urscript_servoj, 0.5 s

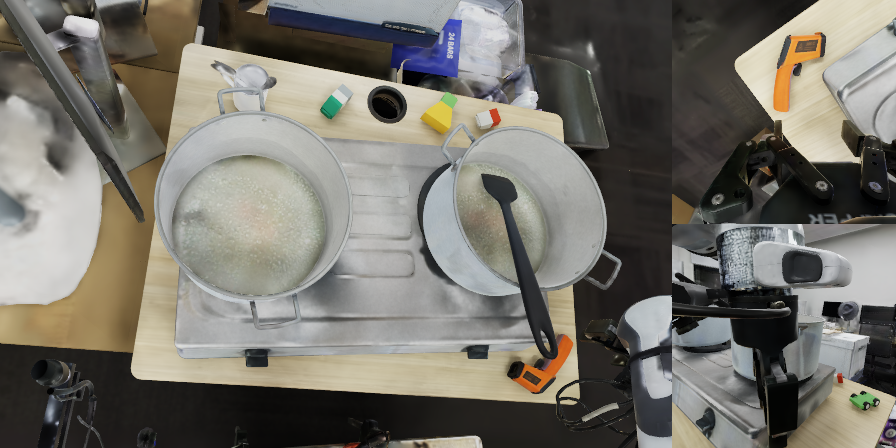R joints -39 4 -22 -124 7 131 -26, 291 -484 177, 8 -4 -100, 61 79 2, 68. Camera 306 200 983, 24 -24 -94, -5 -97 23
servoj([-0.6791, 0.0686, -0.3760, -2.1590, 0.1306, 2.2898, -0.4572])
rq_move(58)

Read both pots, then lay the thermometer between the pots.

servoj([-0.6911, 0.2073, -0.3905, -2.1278, 0.1544, 2.3340, -0.3681])
rq_move(57)
